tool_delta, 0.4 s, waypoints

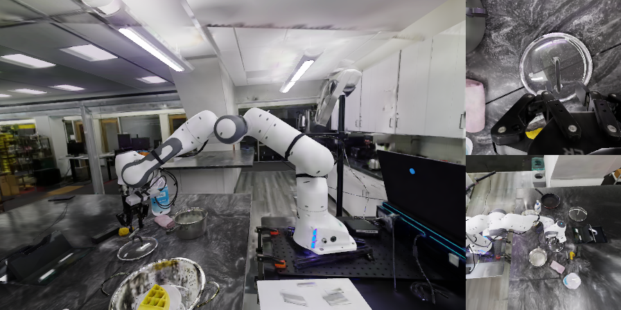R -461 430 812, 0 100 1, -54 1 -84, 39. Camera 540, -1 15 99, 100 5 0

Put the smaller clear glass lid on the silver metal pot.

R497500558500501490501
